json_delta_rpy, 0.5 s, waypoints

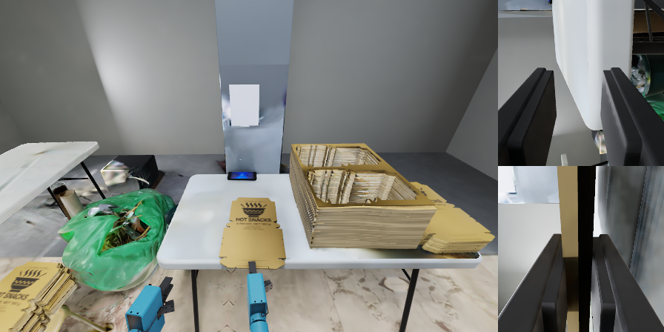R 512 -4 38, 100 10 0, 0 1 -100, 9. L 456 263 32, 97 -13 -21, -20 4 -98, 20. Base. Camera 54 -1 695, 87 1 -50, 0 -100 -1

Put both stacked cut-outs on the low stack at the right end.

{"right": {"position": {"x": 63.2, "y": -29.3, "z": 115.3}, "rotation": {"roll": -0.1, "pitch": 4.4, "yaw": 6.9}, "grip": 0.00}, "left": {"rotation": {"roll": 0.1, "pitch": 0.1, "yaw": 0.0}}}
